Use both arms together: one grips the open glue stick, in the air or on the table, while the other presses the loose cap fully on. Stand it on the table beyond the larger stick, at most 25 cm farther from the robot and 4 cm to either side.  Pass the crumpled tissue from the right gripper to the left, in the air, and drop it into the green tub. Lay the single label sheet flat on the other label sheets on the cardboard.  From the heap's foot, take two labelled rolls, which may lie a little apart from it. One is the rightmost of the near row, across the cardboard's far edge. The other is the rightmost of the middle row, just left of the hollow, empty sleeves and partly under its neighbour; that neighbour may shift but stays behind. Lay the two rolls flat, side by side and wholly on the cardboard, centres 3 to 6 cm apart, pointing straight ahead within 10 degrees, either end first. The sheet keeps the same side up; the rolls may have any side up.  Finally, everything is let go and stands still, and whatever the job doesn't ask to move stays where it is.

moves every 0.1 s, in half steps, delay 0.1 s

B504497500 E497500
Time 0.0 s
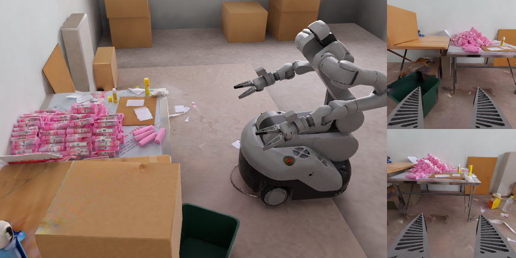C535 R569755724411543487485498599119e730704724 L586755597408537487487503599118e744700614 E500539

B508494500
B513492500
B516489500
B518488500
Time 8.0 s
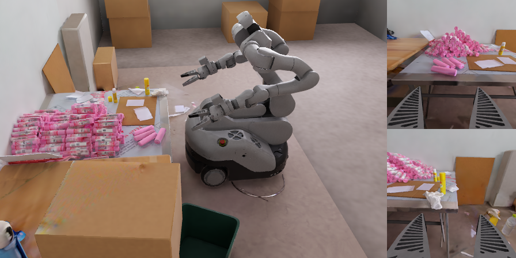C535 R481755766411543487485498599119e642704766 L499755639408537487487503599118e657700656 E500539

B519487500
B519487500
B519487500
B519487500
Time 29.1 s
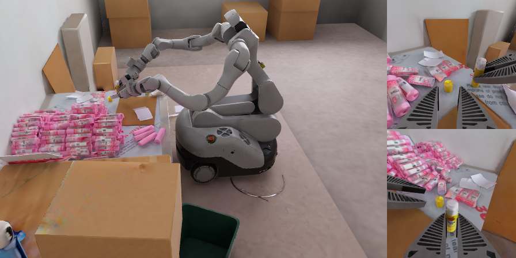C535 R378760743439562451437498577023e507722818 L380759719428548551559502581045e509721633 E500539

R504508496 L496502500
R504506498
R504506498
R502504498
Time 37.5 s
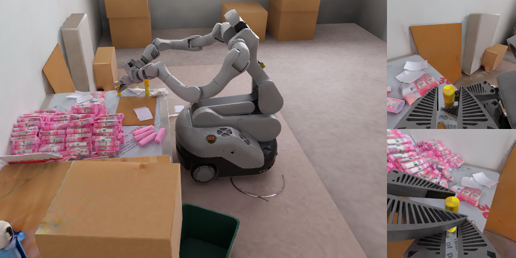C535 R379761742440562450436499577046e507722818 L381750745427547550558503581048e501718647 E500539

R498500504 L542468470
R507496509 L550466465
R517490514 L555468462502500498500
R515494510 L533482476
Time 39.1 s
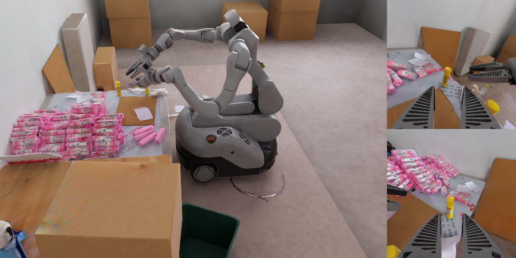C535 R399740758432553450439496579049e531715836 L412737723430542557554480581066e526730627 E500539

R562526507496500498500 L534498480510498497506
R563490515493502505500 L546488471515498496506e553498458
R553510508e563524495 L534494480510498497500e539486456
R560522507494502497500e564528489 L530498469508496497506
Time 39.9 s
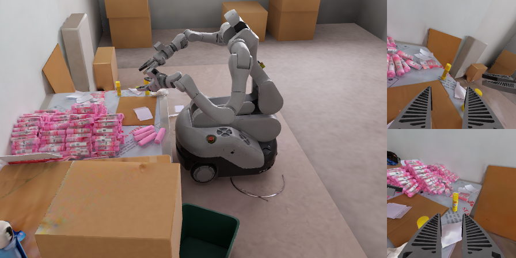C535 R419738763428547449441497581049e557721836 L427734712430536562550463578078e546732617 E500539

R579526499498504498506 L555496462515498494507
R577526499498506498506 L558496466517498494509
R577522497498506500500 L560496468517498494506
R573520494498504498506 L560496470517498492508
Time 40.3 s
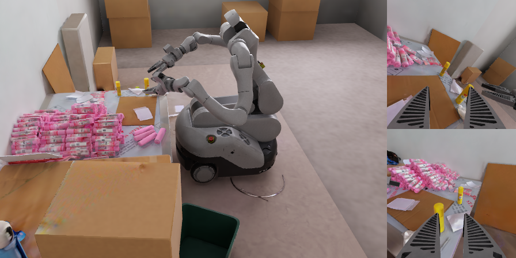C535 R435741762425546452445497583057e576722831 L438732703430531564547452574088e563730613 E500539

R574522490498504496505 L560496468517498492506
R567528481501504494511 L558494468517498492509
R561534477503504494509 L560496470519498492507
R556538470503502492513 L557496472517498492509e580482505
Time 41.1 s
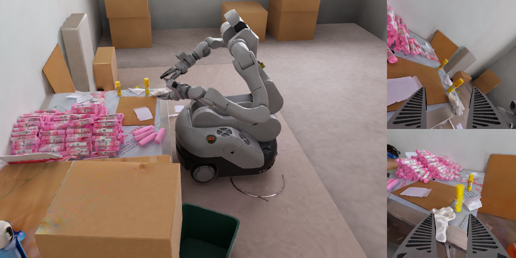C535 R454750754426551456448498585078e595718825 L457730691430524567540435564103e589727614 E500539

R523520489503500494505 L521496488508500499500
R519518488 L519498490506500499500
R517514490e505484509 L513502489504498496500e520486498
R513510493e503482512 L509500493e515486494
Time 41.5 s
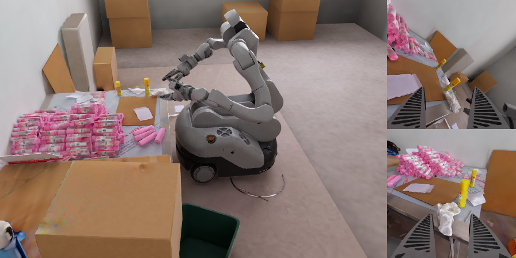C535 R457753752427553457448498585085e597716824 L461729689431522569539431561107e594726615 E500539

R513508491500500498500 L507496495
R513510493 L507492495
R513508493 L506492497504500500500
R511508493502500498500 L508492499
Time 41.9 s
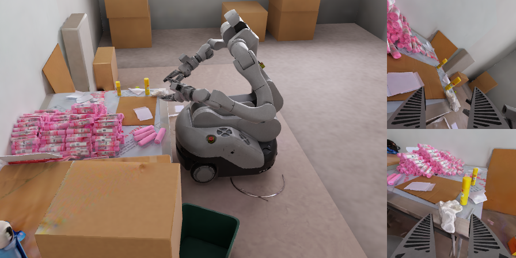C535 R459754751428554457448498585085e598714826 L462729687430522568538430561107e596724615 E500539

R509506493e492490513 L506496497
R507506495e492490513 L504498498
R507504495
R504502498
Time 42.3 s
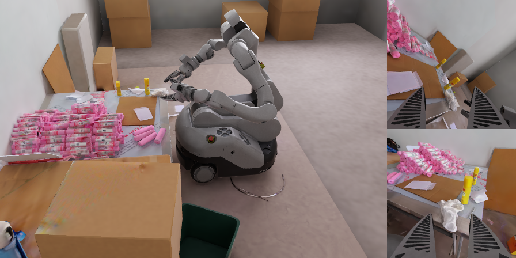C535 R460755750428554458448497585085e598713827 L463728687431521569538430560107e597723615 E500539

R504502500
hold
hold
hold
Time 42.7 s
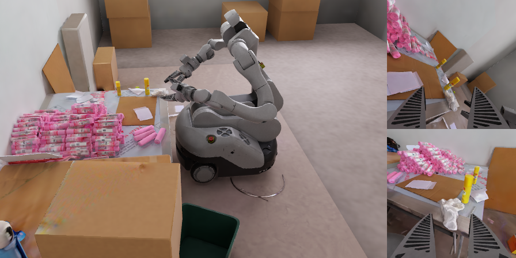C535 R460755750428555458448498585085e598712827 L463728687430521569538430560107e597723615 E500539

hold
R496506498
R492512495
R481522490498502500500
R471528489
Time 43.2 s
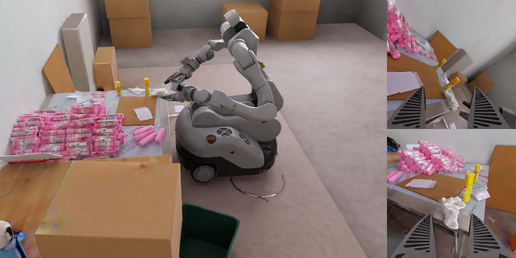C535 R460759749429556457448500586085e596714827 L463728687430521569538430560107e597723615 E500539

R465526488
R461524488
R461518488e453526509
R463510490e455524507
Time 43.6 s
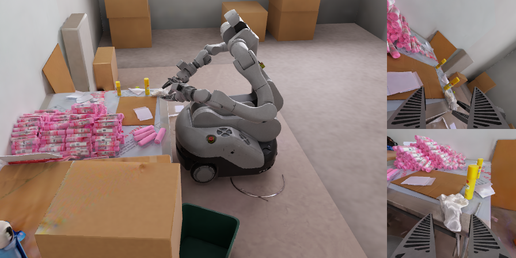C535 R455765747429556457449500586085e590719827 L463728687430521569538430560107e597723615 E500539

R473506491
R481502494
R488500497500502500460
R494498497500502500460
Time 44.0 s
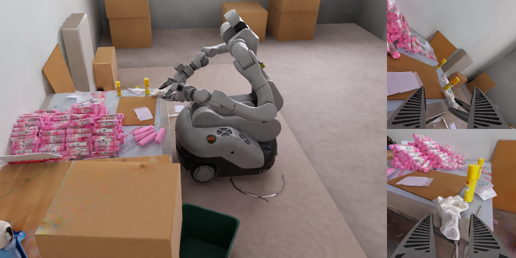C535 R451766745428555458449499586075e585722828 L463728687430521569538430560107e597723615 E500539

R498500498502500500460
R502502498502498500460
R502502498502498500461
R502504500502500500468
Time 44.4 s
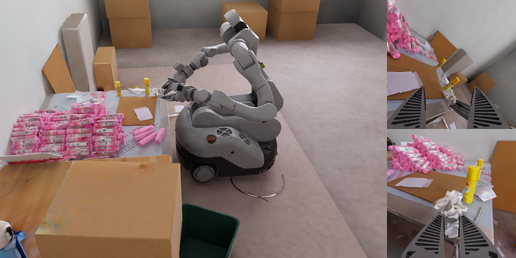C535 R450766745428555458449499586032e584722828 L463728687430521569538430560107e597723615 E500539

R500504502502500500470
R502504500500500500471
R502502500500500500471
R502502500500500500471
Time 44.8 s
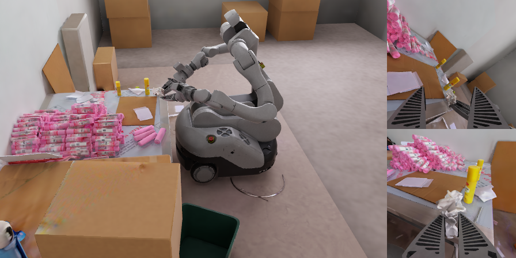C535 R450766745427554458449499586030e584722828 L463728687430521569538430560107e597723615 E500539

R504490502
R508478505
R512452501
R516434498498496500490
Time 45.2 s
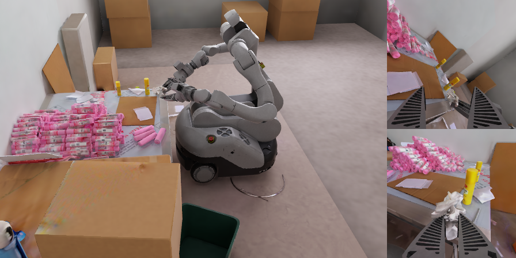C535 R451761746427555458450499586029e584722828 L463728687430521569538430560107e597723615 E500539

R512434481496488504490
R508448463493482505490
R500458446493474507490
R489460432491470511490e453494525
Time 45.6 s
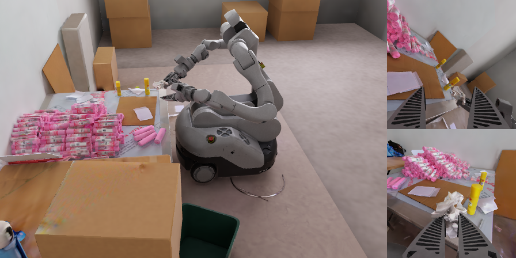C535 R453752741431552450442500581029e583720830 L463728687430521569538430560107e597723615 E500539

R486470460493482509490
R487472458493482509490
R484468442491474511490
R484472460495482509490
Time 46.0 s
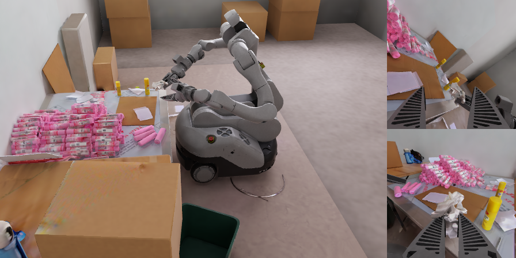C535 R452748731438546436429502570029e576720833 L463728687430521569538430560107e597723615 E500539

R482470464495482511490
R487470450493478511490
R485468458493480511490
R486468466495484509490
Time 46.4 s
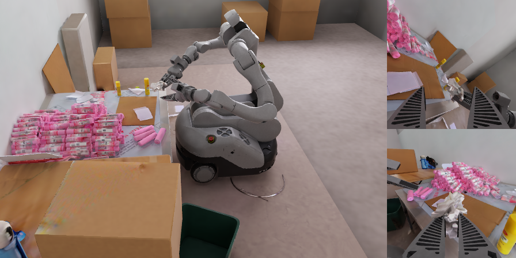C535 R451744722446540426420501560029e567721835 L463728687431521569538430560107e597723615 E500539

R487474470495486508490
R489476473495488508490
R488478479495490508490
R490478483497492508490
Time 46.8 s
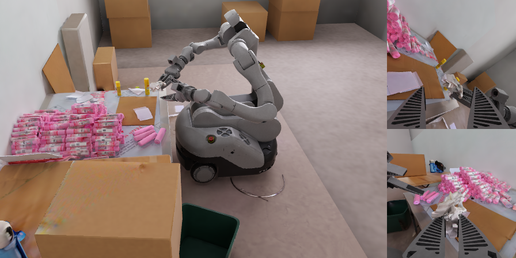C535 R450742716452536420415501552029e561721835 L463728687431521569538430560107e597723615 E500539

R491482489497494506490
R493484489498496504490
R495486489498496504490
R495484487497494506490
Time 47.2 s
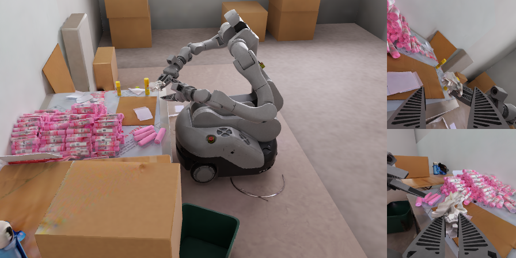C535 R449740714454534418413500549029e557722835 L463728687431521569538430560107e597723615 E500539

R495486487497494506490
R493486489500496504490
R495486493
R498490498
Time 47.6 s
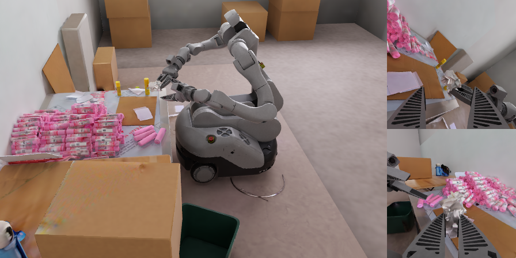C535 R448739712456532416411499546029e555722835 L463728687431521569538430560107e597723615 E500539

R500494498
R500494498
R500494498
R500494498
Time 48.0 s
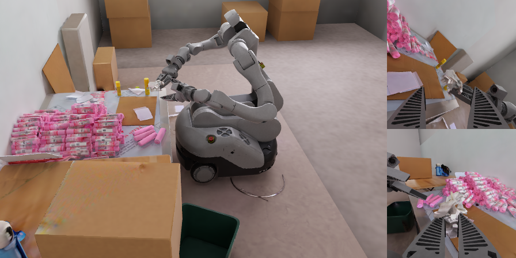C535 R448739712456532416411499546029e555722835 L463728687431521569538430560107e597723615 E500539

R500494500
R498496500
hold
hold
hold
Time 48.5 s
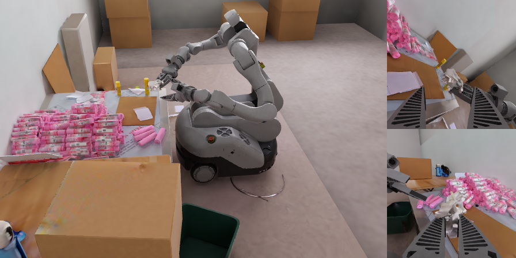C535 R448738712456532416411498546029e554722835 L463728687431521569538430560107e597724615 E500539

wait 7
L493502505502498500500
L487502513
L467506524
L454506533
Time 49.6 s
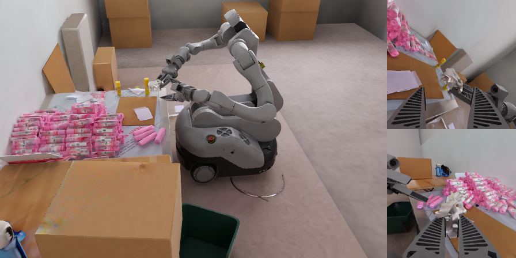C535 R448738712456532416411498546029e554722835 L462729690431520569537428559107e596725616 E500539

L444506536
L439506537
L442506536
L448504530
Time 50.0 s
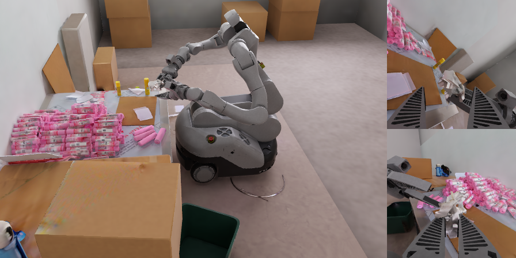C535 R448738712456532416411498546029e554722835 L453731699431521569538428559107e585730615 E500539

L460502520
L466502514
L470504513
L473504511
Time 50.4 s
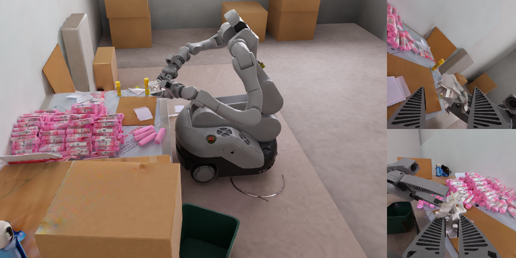C535 R448738712456532416411498546029e554722835 L446733705431520569538429559107e577733616 E500539

L477502507
L481502506
L484502502
L486502502
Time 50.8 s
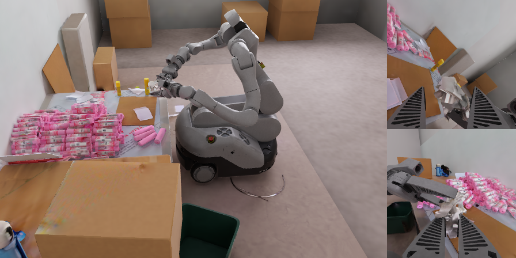C535 R448738712456532416411498546029e554722835 L444733707431520569538429559107e574734617 E500539

L486504502
L486504502
L486504502
L488502501
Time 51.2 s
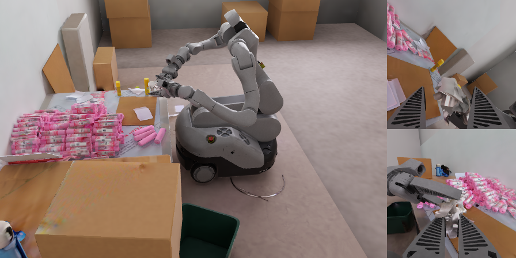C535 R448738712456532416411498546029e554722835 L442734709431520569538429559107e572735618 E500539

L490502497500498500460
L492502497500498500460
L492502497500498500460
R502494498 L494502495500498500460
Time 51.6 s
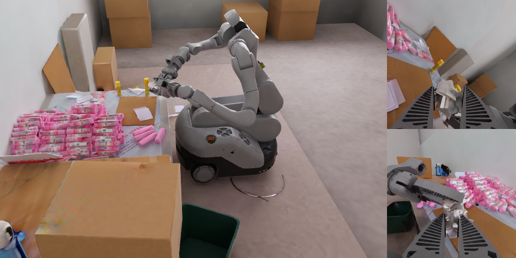C535 R448739712456533416411499546029e554722835 L441733709431520569538429559062e571735618 E500539

R502494498 L493504493500498500460
R502494498 L496508496498498498460
R502494498 L496508496498498498460
R502494498 L496506496498498500460
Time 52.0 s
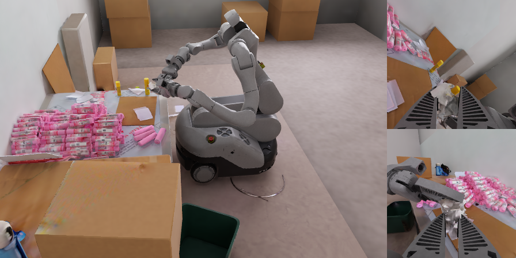C535 R448739712456533416411499546028e554722835 L441733709430519569538428558048e571735618 E500539

R502494498 L496506496
R502496498 L496508496
R502496498 L497508494
R500496498 L496508496
R500496498 L496508496
R502496498 L494508495
R502496498 L496508496
R500496498 L496508496
R500496498498500502540 L496508496
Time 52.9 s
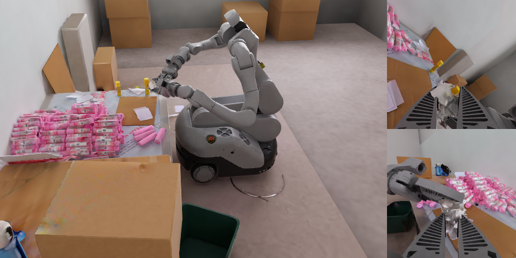C535 R448739713456533416411498546028e555722835 L441733709430519569538428558047e571735618 E500539

R502498498498500502540 L496508496
R500500498500500500540 L496510496
R498508504502500498531 L498508498498500500460
R498508504502500498522 L500504500500500500467
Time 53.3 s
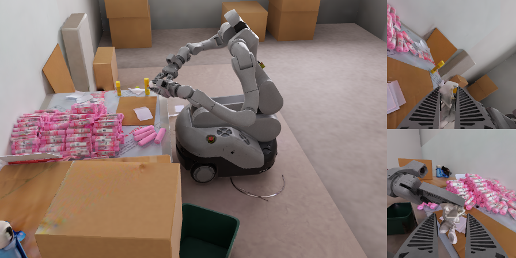C535 R448737712456531416411498545074e555722835 L441733709430520568537429559033e571735618 E500539

R498508502500500498510 L500502500500500500467
R498506502 L500502500500500500467
hold
hold
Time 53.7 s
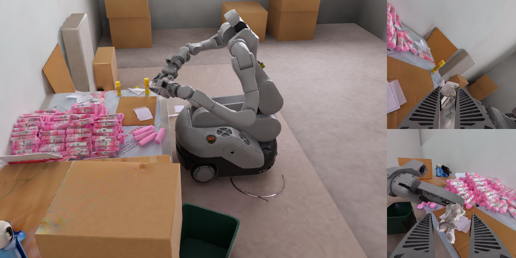C535 R448738712456532416411498545089e555722835 L441734709430520568537429559033e571735618 E500539

hold
R505496509 L509492491
R510494519 L516486482
R526494535 L534476470
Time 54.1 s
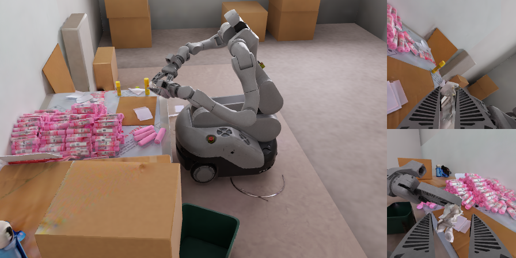C535 R448737714456532416411498546089e556722835 L441733707429520568537429559033e573735618 E500539

R535490546 L543472459
R535494544 L542486448494498499490
R530498538500502498500 L537502442490494499490
R521498529 L530508451492494499490
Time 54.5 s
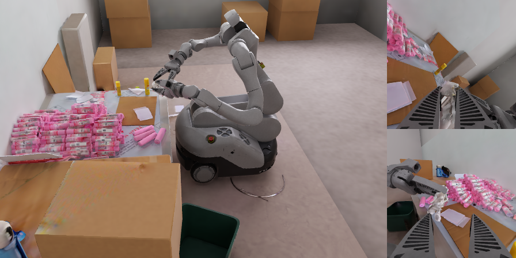C535 R452734722456532416411498546089e564719837 L447729696427521565536430562033e581730615 E500539

R506502517500504498500 L530510451494496499490
R491502511502508498500 L527510443492494499490
R485500506502508496500 L525516440490492499490
R480502500502508496492 L525514440490492499490
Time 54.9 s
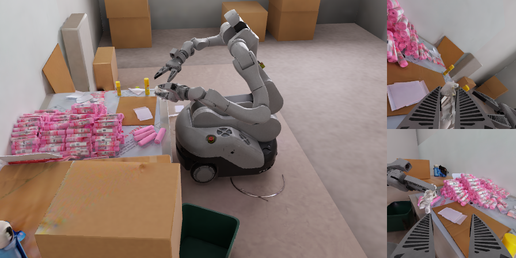C535 R452734726453533418413499549089e567719836 L452731684424525560532434568033e591726614 E500539

R468502496504510498492 L527514437490492499490
R469500492502508498500 L525514438492494499490
R469498490502508498500 L525514440492494499490
R465500492504510498500 L523514434490490499490
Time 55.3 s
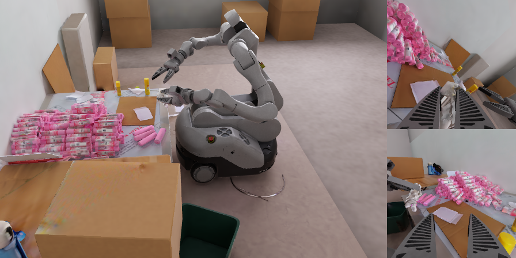C535 R447735725449535422416500555080e563719837 L456732671421528554529439574033e599723616 E500539

R467500492504510500500 L523514436490490499490
R467498492504508500492 L525514440492492501490
R467498492502508498492 L525514436492492501490
R466496494504510500500 L525512438492492499490e538472506
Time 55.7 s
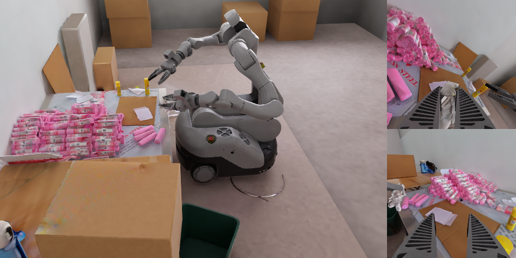C535 R440736724444538426420500560074e556719837 L460735658417531547524444580033e607719618 E500539

R464496496504510500500 L523512438490492499490e536470504
R465496492504508500500 L522514432490492499490
R464494494504508500500e459514489 L520510434492492501490
R462494496504510500492e459516485 L520510432492490501490
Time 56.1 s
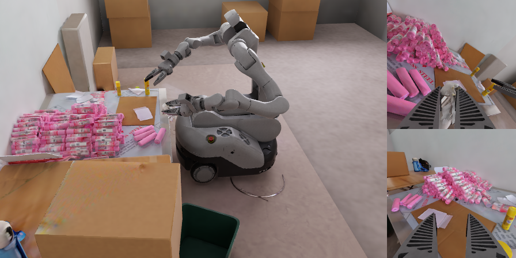C535 R434737722440541431424500565071e549720836 L464738645415535540520450584033e614715620 E500539

R460492494502512498492 L520510430492490501490
R462490494502510500500 L520510432492490501490
R460488496502510502496 L520508432492490501490
R460494496502510500500 L522508428490490501490
